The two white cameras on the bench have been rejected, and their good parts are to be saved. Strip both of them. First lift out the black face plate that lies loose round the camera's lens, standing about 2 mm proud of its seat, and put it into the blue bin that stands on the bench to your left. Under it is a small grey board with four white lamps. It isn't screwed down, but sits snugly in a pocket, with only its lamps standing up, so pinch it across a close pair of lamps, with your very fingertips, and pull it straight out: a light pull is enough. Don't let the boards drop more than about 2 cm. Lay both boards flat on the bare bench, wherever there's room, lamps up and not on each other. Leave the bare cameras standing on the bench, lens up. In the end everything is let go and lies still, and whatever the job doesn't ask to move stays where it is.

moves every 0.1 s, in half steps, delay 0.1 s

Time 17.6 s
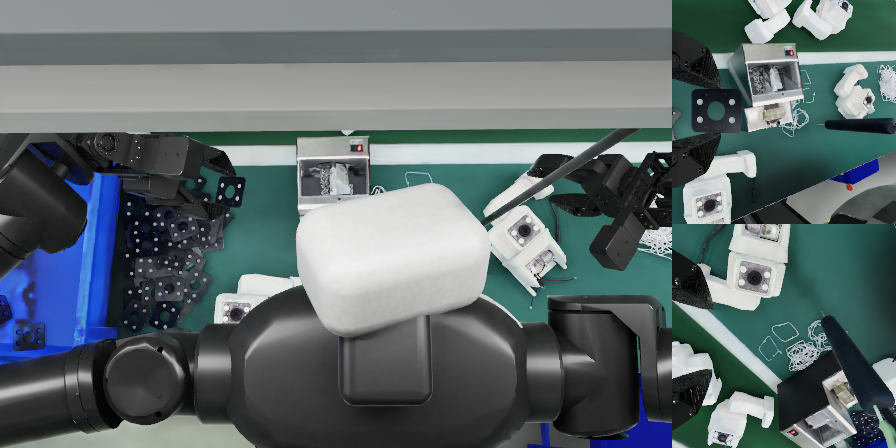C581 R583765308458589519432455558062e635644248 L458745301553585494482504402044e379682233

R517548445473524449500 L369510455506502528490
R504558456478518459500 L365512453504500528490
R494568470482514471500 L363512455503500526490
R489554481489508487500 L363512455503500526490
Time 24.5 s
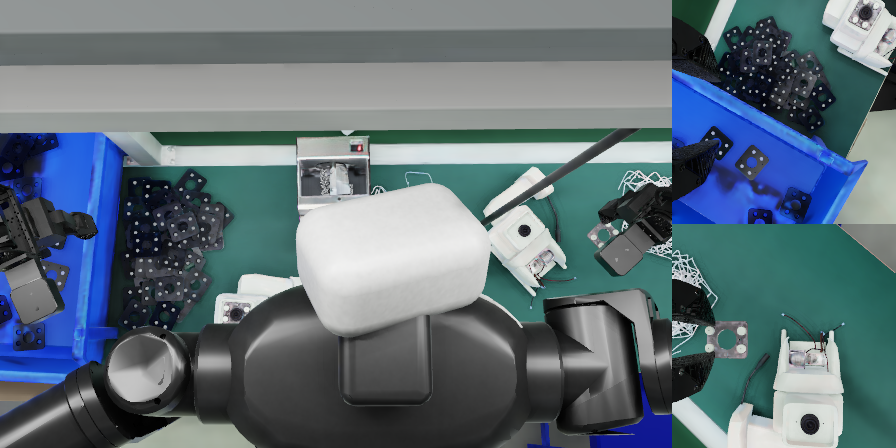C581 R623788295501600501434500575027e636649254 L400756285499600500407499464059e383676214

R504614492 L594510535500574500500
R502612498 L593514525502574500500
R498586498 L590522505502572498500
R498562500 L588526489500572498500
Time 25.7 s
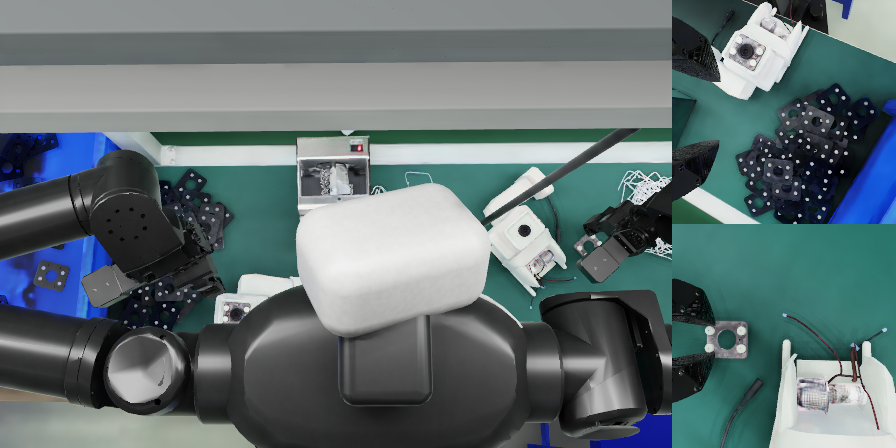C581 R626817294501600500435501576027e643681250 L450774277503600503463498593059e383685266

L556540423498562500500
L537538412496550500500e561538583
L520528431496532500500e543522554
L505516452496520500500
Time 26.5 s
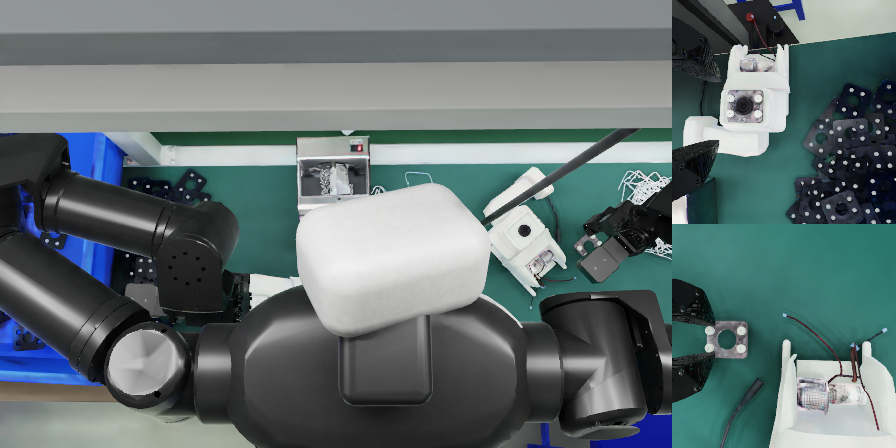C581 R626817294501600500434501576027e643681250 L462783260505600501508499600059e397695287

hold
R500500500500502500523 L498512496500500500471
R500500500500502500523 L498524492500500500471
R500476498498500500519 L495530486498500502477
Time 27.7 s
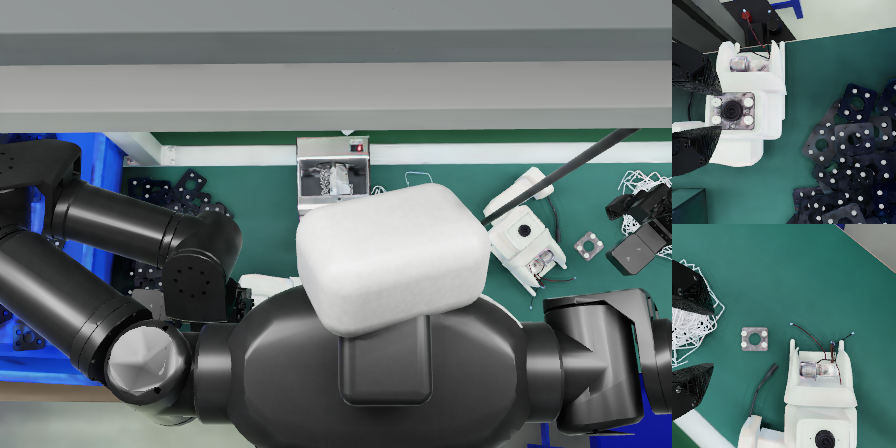C581 R626787295501600499435501576050e635647255 L461791258505600501508499600030e398699287

R500492500
hold
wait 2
L498502500500500500490
L498502500500500500490
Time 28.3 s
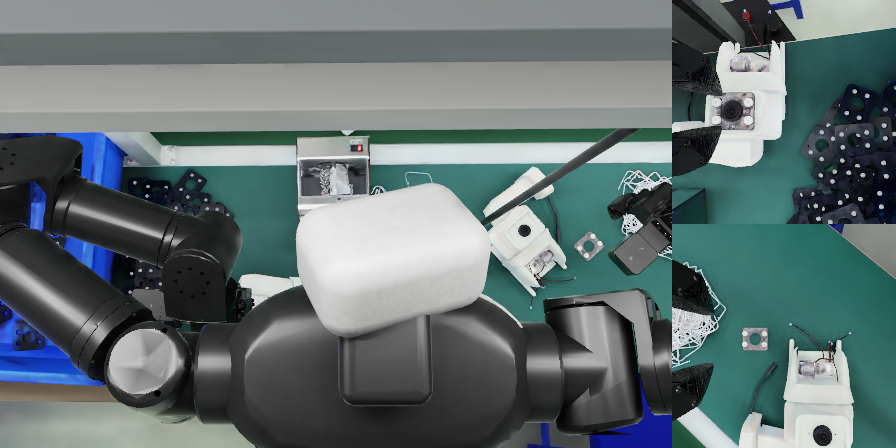C581 R626785295501600499435501576050e634645254 L461791258505600501508499600030e398698288

L498502500500500502492
L498500502500498502494
L500500500500498500494
L500500500500500500494
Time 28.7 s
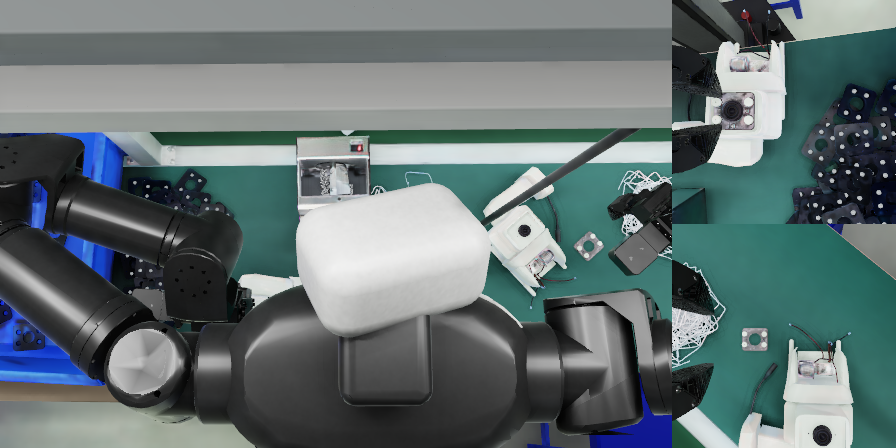C581 R626785294501600499435501576050e634645254 L461791258504600501508499600027e398697289

L500500500500500500504
hold
L500492500
L500486500
L500468508
L499452518
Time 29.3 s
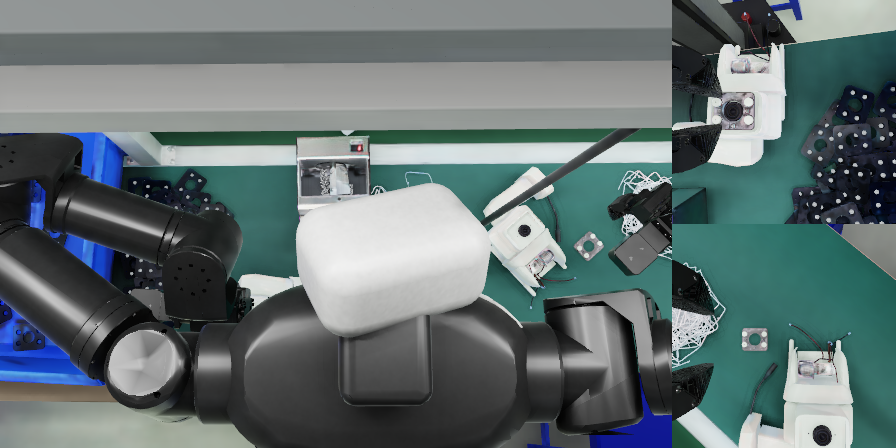C581 R626785294501600499435501576050e634645254 L461789258504600500508500600027e398696289

L510460568502490500500
L518474607502478502500
L524492641506470502500e511446521
L524504647504466502500e522456529
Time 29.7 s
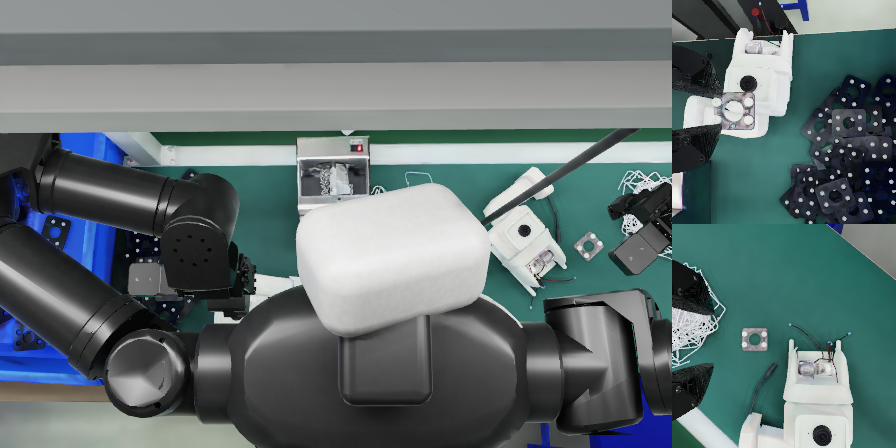C581 R626785294501600499435501576050e634645254 L463782271503600499498501600027e398687291

L522522641504466504500
L521536631502468504500
L515570583500480502500
L508598546500488502500
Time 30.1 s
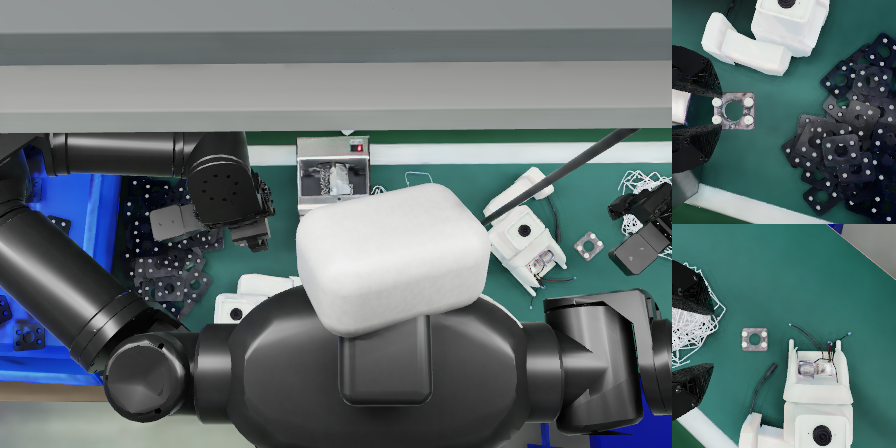C581 R626785294501600499435501576050e634645254 L467788297501600501477499597027e404684297

L500614504496494502500
L498616496
L497592488e522540507
L497566488e518526507
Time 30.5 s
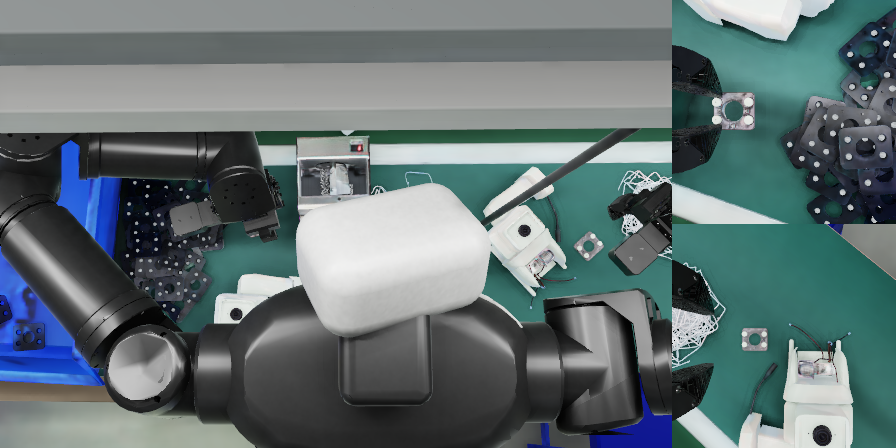C581 R626785294501600499435501576050e634645254 L468809301501600501473499596027e408695299

L496540496
L498524496
L500510500
L500504500
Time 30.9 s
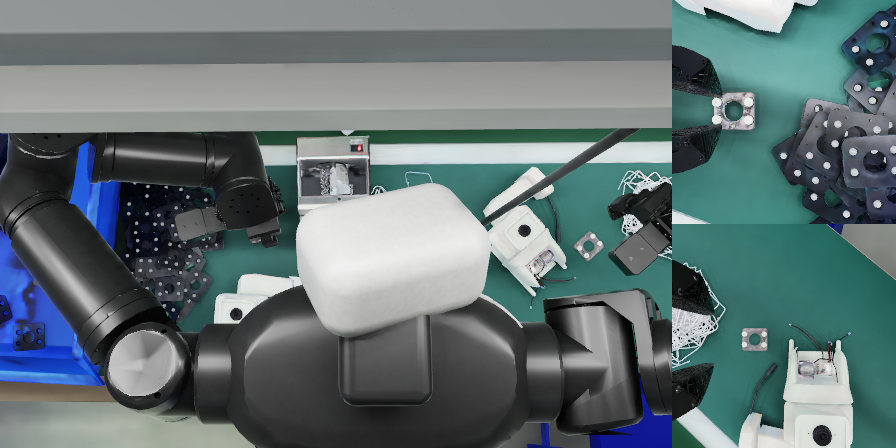C581 R626785294501600499435501576050e634645254 L468816300500600501473499596027e411698300

hold
hold
L500502500500500500523
L500502500500500500523
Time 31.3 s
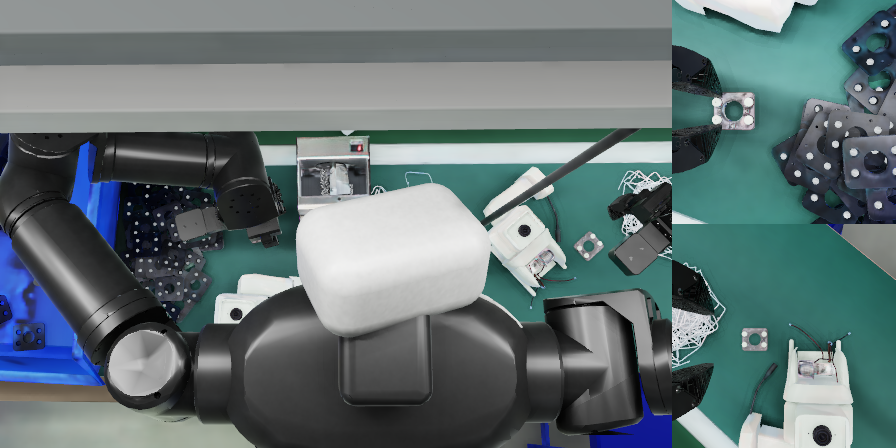C581 R626785294501600499435501576050e634645254 L468816300500600501473500596029e411698300

L500478500500500500519
L500454500500500500507
L500418506
L502394506
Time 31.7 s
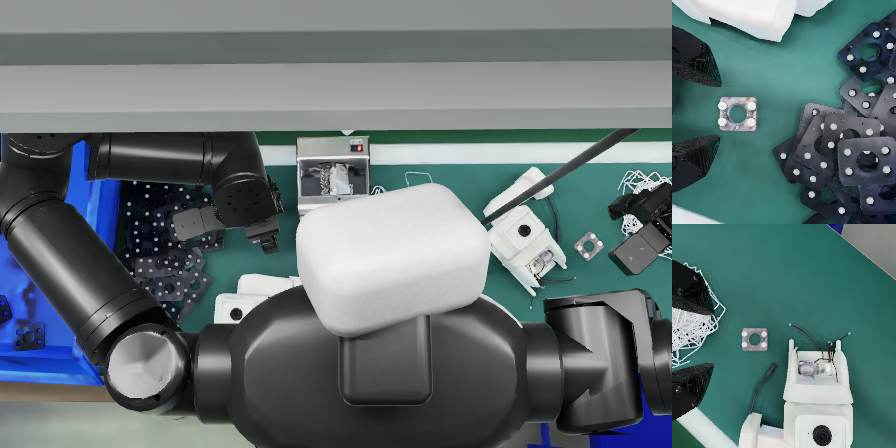C581 R626785294501600499435501576050e634645254 L468810299500600499473501596049e409695300

L505388510
L503394510
L501424510
L501450510
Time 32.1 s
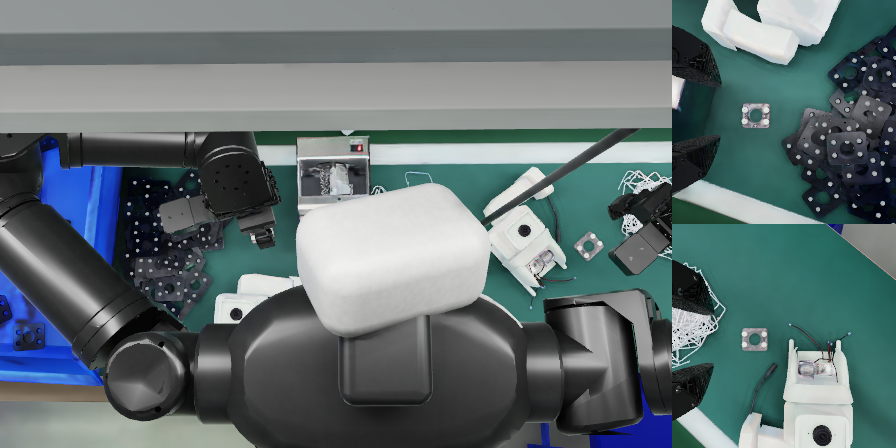C581 R626785294501600499435501576050e634645254 L468790300500600500473501596049e406684299

L500476504
L500490504e502484502
Le502490502
hold
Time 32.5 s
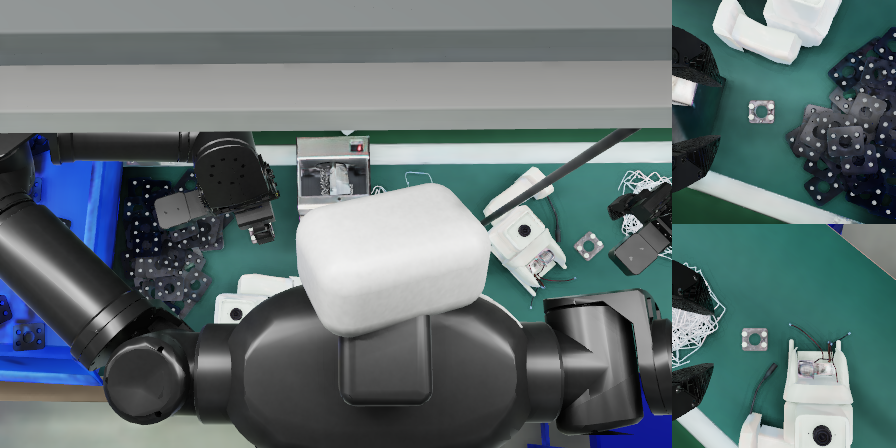C581 R626785294501600499435501576050e634645254 L468786301500600500473500596049e405680299

hold
hold
hold
hold
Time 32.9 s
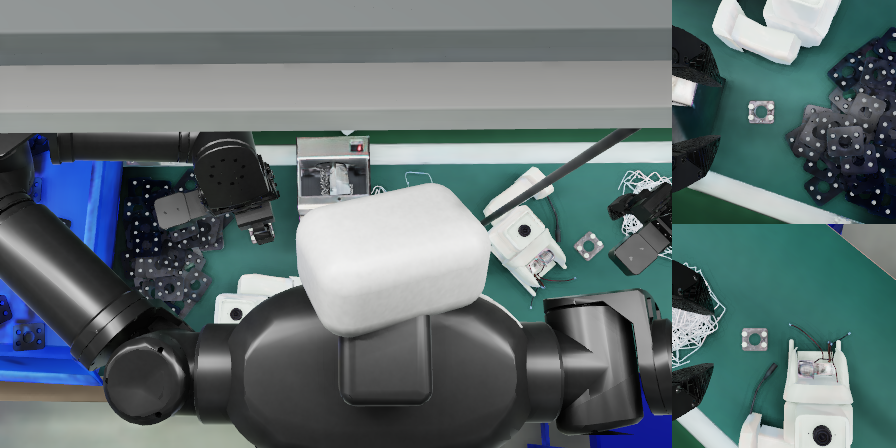C581 R626785294501600499435501576050e634645254 L468785300500600500473500596049e405680299

hold
hold
hold
hold
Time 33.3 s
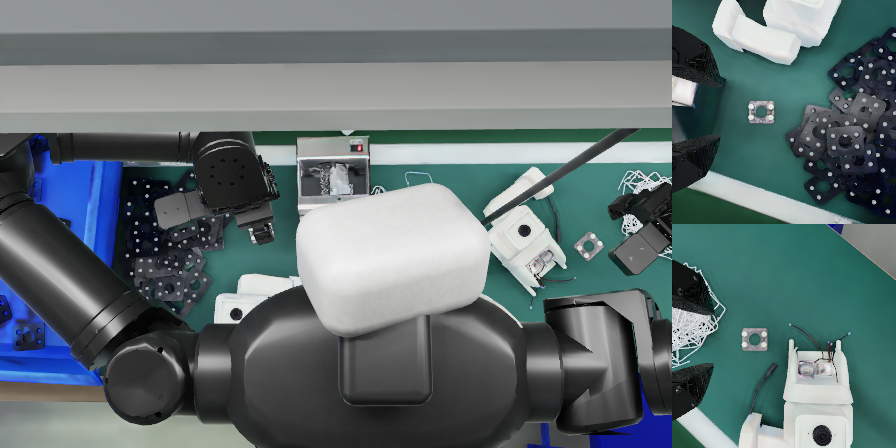C581 R626785294501600499435501576050e634645254 L468785300500600501473500596049e405680299

hold
hold
hold
hold
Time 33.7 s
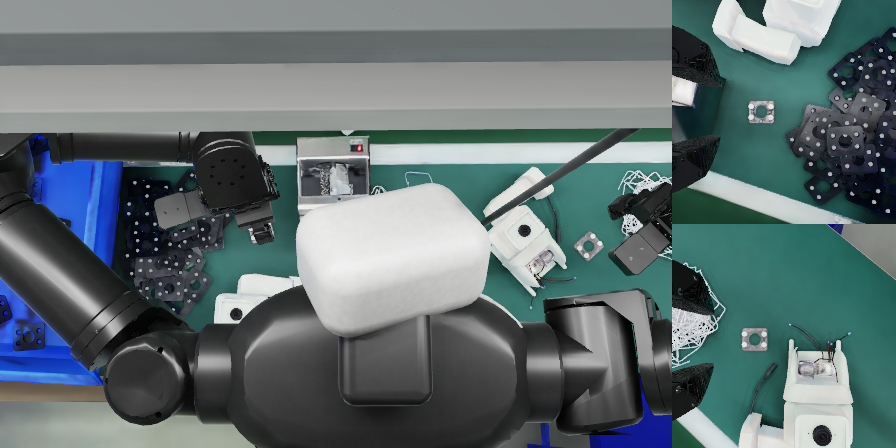C581 R626785294501600499435501576050e634645254 L468785300500600501473500596049e405680299

done
